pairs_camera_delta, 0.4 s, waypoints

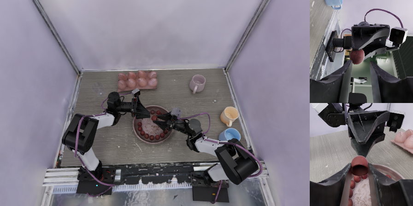R 9 85 869, -92 -38 7, 37 -80 48, 29. L -37 58 880, 100 5 0, 2 -52 -85, 33. Camera 1002, 0 -50 -86

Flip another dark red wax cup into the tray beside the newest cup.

R: position x=+0 y=-7 z=-13 rotation rx=+1.9 ry=-2.4 rz=+0.6 grip=-6 | L: position x=+2 y=+5 z=-9 rotation rx=+0.8 ry=+2.0 rz=+1.7 grip=-1
